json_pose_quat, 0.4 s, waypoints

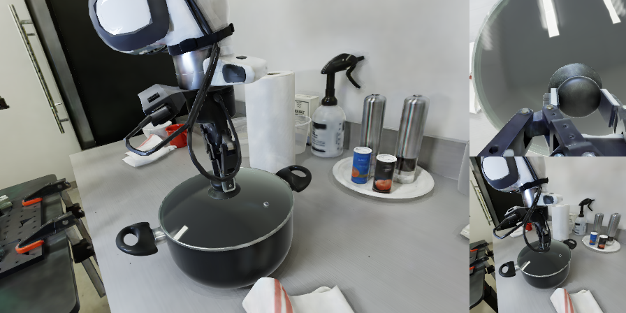R 457 -338 154, 0 1 -100, 27 96 1, 45. Camera 260 -671 372, 51 75 -42, 79 -60 -11
{"arm": {"position": [0.457, -0.338, 0.154], "rotation": [0.001, 0.135, 0.991, 0.003], "gripper": 0.045}}

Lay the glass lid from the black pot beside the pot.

{"arm": {"position": [0.455, -0.338, 0.207], "rotation": [-0.002, 0.133, 0.991, 0.000], "gripper": 0.006}}
